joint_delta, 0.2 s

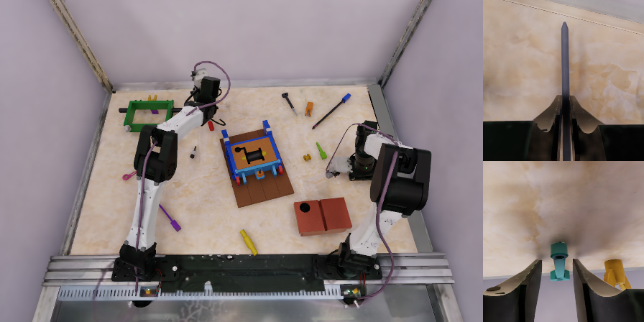R joints -13 104 59 -39 15 -101, 308 -453 12, 4 -28 -96, 100 -3 5, 32. L joints -20 141 112 -9 -31 -22, 617 157 48, 81 24 -53, 29 -96 0, 8. Camera -159 -17 945, 49 3 -87, 0 -100 -3

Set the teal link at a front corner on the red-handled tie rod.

R496501500507499499501 L500500500500500500492
